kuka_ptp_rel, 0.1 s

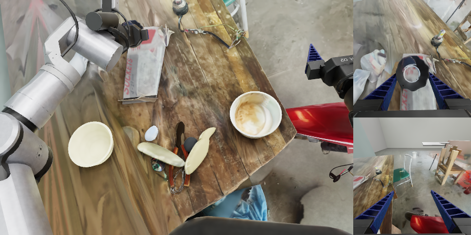R joints -25 -15 -9 -128 -16 71 -87, 542 -230 191, 96 12 -27, 13 -99 1, 103. L joints -84 57 -75 -58 69 43 52, 680 302 101, 72 4 -69, 6 -100 1, 80. Camera 144 -2 714, 38 20 -90, 8 -98 -18

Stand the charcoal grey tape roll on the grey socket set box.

L: PTP_REL {A1 0.17, A2 -0.54, A3 -0.06, A4 0.81, A5 -0.18, A6 -0.34, A7 0.00}
L: GRIP(39.1)
